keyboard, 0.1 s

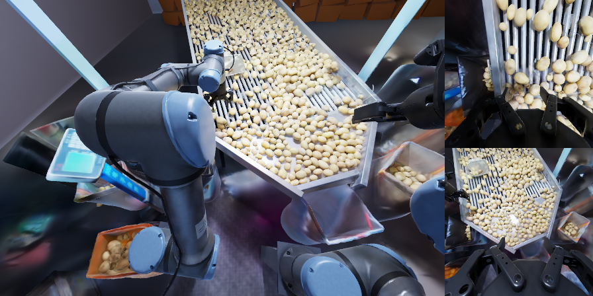R 352 331 249, 8 88 47, 99 -2 -15, 88. L -54 629 610, 0 100 0, 98 0 20, 74. Camera 755, -6 87 49, 100 7 0

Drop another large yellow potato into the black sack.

L> f9
